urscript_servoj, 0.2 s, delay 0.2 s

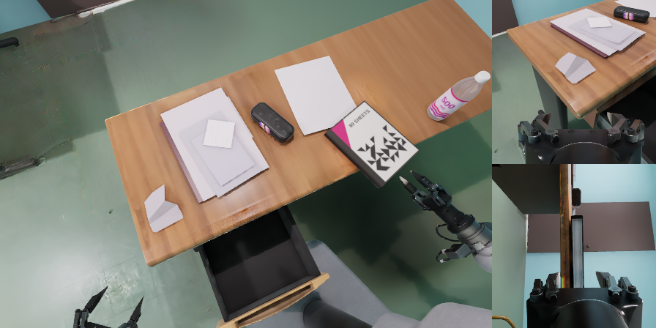R joints 43 -37 -152 100 -34 -10 73, 194 -444 267, 100 -5 -1, 1 0 100, 56. L joints -23 -4 70 -94 -59 13 45, 490 324 350, 42 -61 -67, -82 -57 1, 87. Camera 358 78 1024, 24 -24 -94, -68 -73 1
servoj([0.7436, -0.6493, -2.6462, 1.7369, -0.6021, -0.1796, 1.2672]) # right
rq_move(93) # right
servoj([-0.3965, -0.0781, 1.2241, -1.6414, -1.0350, 0.2194, 0.7929]) # left
rq_move(2) # left

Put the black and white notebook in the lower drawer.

servoj([0.8475, -0.6786, -2.5864, 1.7703, -0.6292, -0.1806, 1.1022]) # right
rq_move(1) # left
